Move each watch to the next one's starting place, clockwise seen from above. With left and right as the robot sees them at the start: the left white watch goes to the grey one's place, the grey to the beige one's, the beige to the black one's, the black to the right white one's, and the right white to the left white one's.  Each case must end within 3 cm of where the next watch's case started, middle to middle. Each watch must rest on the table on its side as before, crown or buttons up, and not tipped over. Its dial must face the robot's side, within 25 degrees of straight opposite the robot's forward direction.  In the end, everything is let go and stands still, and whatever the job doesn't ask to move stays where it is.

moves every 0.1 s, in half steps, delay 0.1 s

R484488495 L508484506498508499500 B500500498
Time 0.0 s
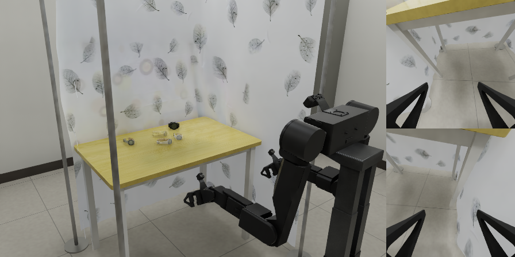C520 R610726692454556569578488561099e688699605 L503720606439553559575514564099e574698512

R465474489497502500500 L517468514495516496500
R430452479495504503495 L521434522495526496487
R398428474496502505495 L523410532497534497488
R383412472497500507493 L523394542497536500485
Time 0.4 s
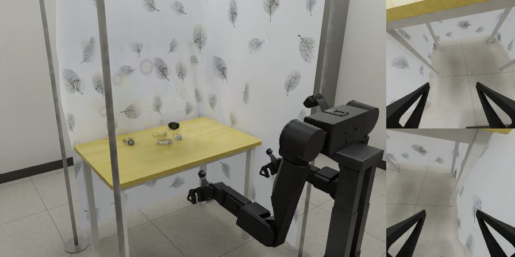C520 R606723689459561568581488558096e683699604 L508717608452560564584512552089e570697511

R391414473497502507500 L524396540496536499492
R398420474496504505494 L530400540497538497486
R395422471496502505500 L528404535496538499491
R393418470495502506495e418478534 L526406534494536498486
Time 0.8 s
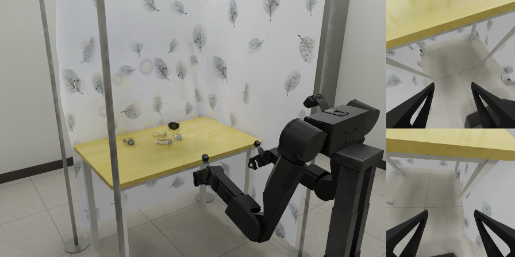C520 R588710683462563567583492555088e666699605 L515700615473566571596509528070e558692513

R397422471493502505500e422472545 L528406535494536498491
R398424474497498500500 L527408537494536498486
R403428473494502501500 L528412535494536498491
R397428465493500502500 L526416534493536497487
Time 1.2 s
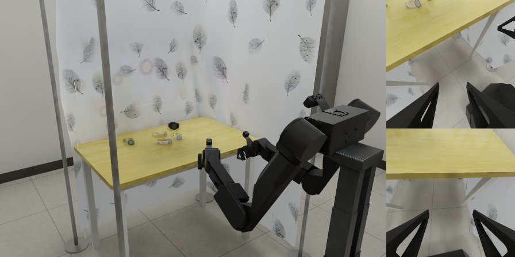C520 R571696679464566566586496551084e650694611 L522683621496570571600505501052e545684520

R400424468493502502500e418446547 L526424531491534495492e412420532
R419438476e439448559 L512446523494522498491e431434519
R438450488503496497500 L495474506491512505500
R464474494 L502492507494508498500
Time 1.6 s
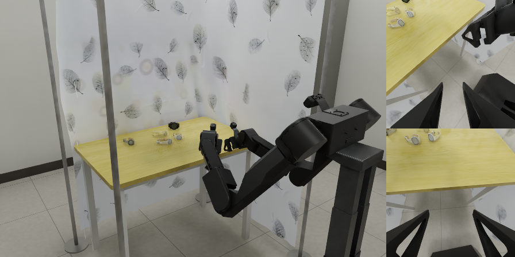C520 R554682672463568564587500550084e635685616 L526669626512573567598502481038e532673526

R468482492497502497500 L510492510498508496500
R466476488e477466538 L508484512500506497500
R477480494e492470548 L506492508
R483482505507496495500 L506496508
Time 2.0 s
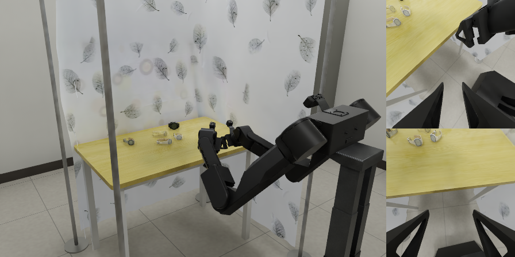C520 R548679669464570562587503549084e630681619 L526668626515574566597501477036e531671527

R494492511 L506498505e474472487
R486490501 L506498505e467462481
R484482500e492472535 L494500495495500506500
R483482496500500500500e491468539 L497494500
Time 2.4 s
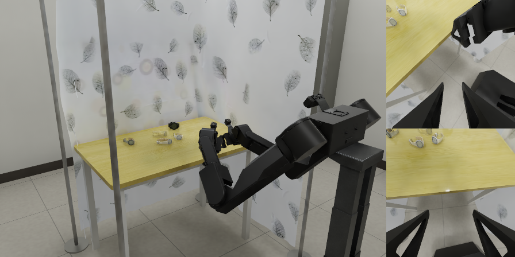C520 R547678670465570562588502548084e629678623 L527668627516575564597500476036e527667526

R485480503 L508496506e474466484
R496490512 L506496505e468456479
R498498506 L498502493
R498498506e501486518 L497500497
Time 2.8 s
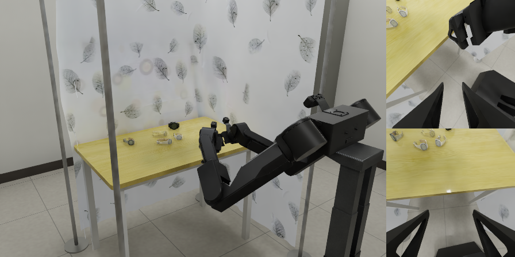C520 R544675669464570562587502549084e628675627 L527668627515575564597501476036e524663524

R498496506e500486518 L505500504
R500494510 L505500504
R502496510
R501496506
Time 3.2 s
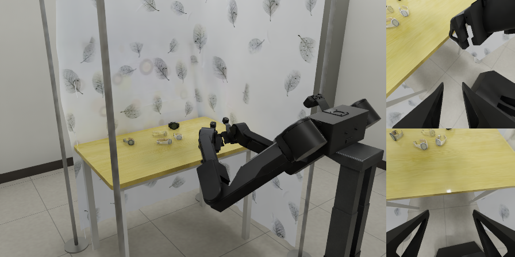C520 R544675669464570562587502549084e628674628 L528668627516575565597500476036e524662524

R501496506 L497498497
L497500497
hold
hold
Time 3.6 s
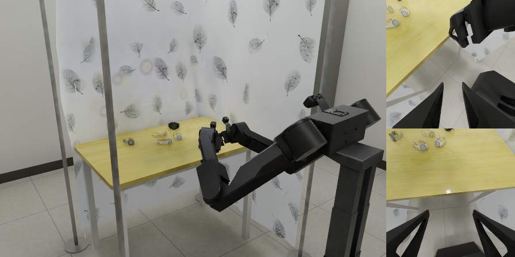C520 R544675669465570562587501549084e628674629 L527668627515575565597500476036e523662524

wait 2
B505502499
B509504497
B514505496
B517507495
B519508495
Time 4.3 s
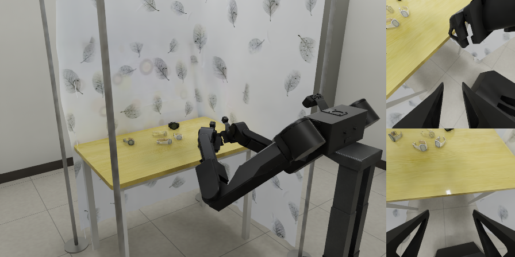C520 R543675671465570562588501548084e627674630 L526668629516575565597500476036e522662525

B519508495
B519508495
B519508495
B519508495
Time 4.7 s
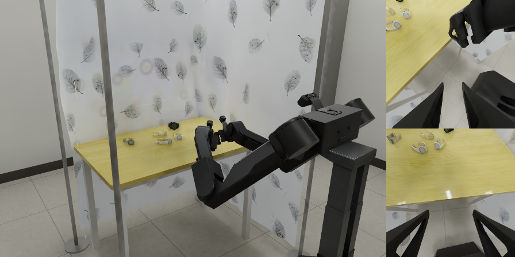C520 R540675674466570563588501547084e623674633 L523668632516575565597500475036e518662529

B519508495
B519509495
B518509495
B518509495
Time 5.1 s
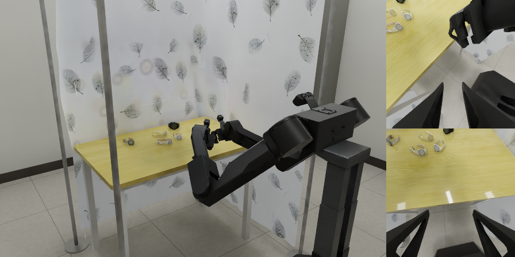C520 R538675678466570563588501547084e620674636 L520668636517575564597500474036e513662532

B518508495
B519508495
B519508495
B519508495
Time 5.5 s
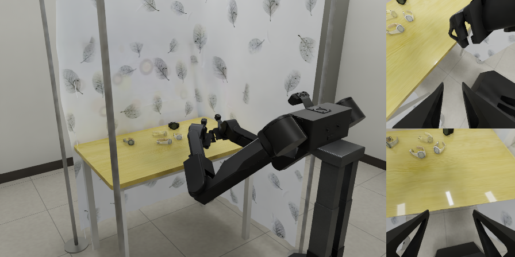C520 R535675681467570564589501546084e617674638 L517668640518575564596500473036e509662536

B519509495
B519509495
B519509495
B519508495
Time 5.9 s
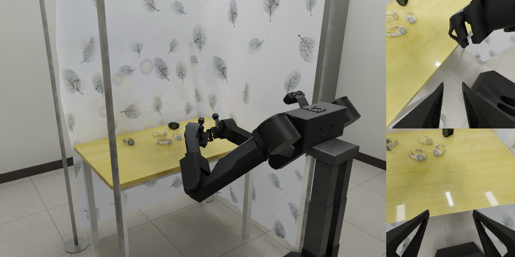C520 R532675685467570564589501545084e614674641 L513668643518575564596500472036e505662540

B519508495
B519508495
B519508495
B518508495
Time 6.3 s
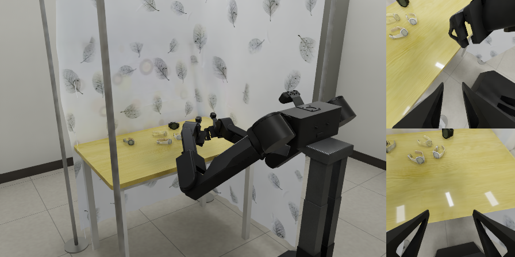C520 R529675689468570564590501544084e610674644 L510668647519575564596500471036e500662544

B518508495
B518508495
B519509495
B519509495
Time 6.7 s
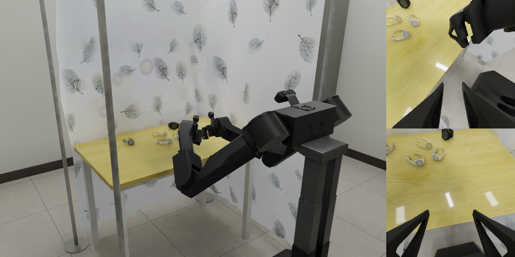C520 R526675692469570564590501543084e607674647 L507668651520575564595500470036e496662548

B519509495
B519509495
B519508495
B519508495
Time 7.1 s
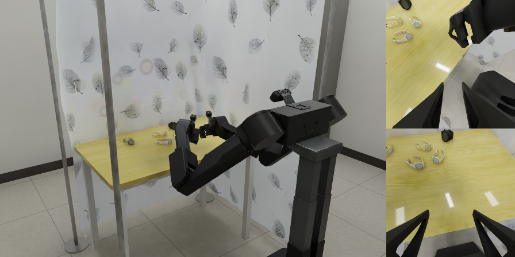C520 R523675696469570565591501542084e604674649 L504668655520575564595500469036e492662552

B519508495
B519508495
B518508495
B518508495
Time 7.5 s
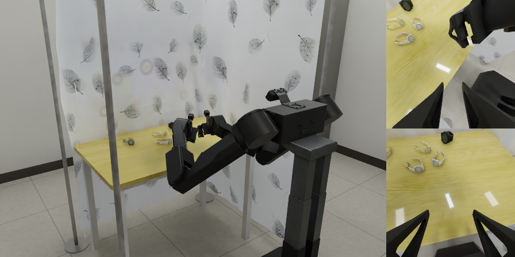C520 R521675700470570565591501541084e601674652 L501668659521575563595500468036e488662556

B518509495
B518509495
B519509495
B519508495
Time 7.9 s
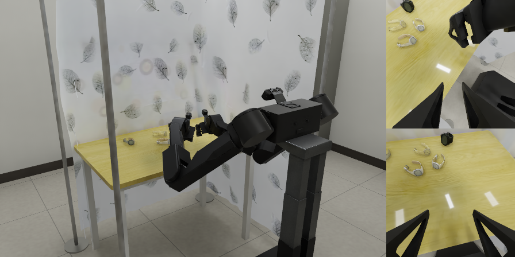C520 R518675703471570565591501540084e598674655 L498668663521575563595500468036e484662560

B519508495
B519508495
B519508495
B519509495
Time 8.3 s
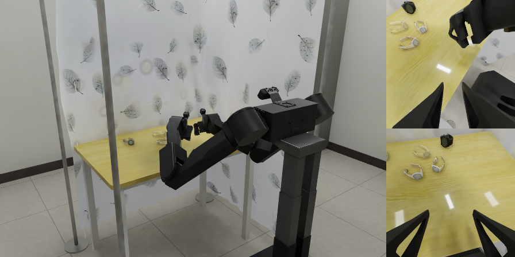C520 R516675707471570566592501539084e594674658 L495668667522575563594500467036e480662564

B519509495
B519509495
B519508495
B518508495
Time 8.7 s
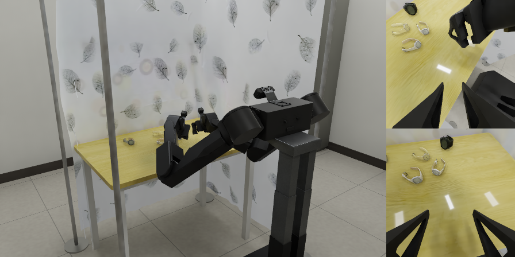C520 R513675711472570566592501539084e591674661 L491668671523575563594500466036e476662568

B518508495
B518508495
B518508495
B519508495
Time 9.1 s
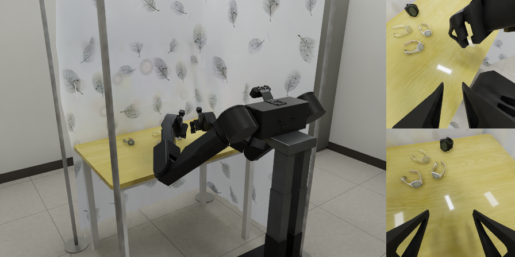C520 R510675715473570566593501538084e588674664 L489668675523575562594500465036e472662572

B519509495
B519509495
B519509495
B519509495
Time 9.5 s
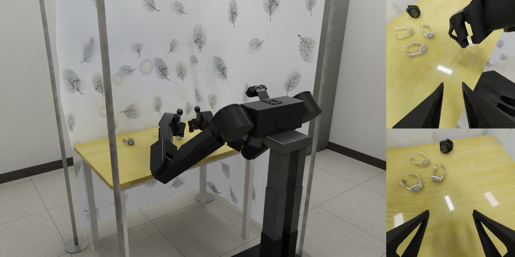C520 R508675719473570566593501537084e585674667 L486668679524575562593500464036e468662577

B519508495
B519508495
B518508495
B518508495
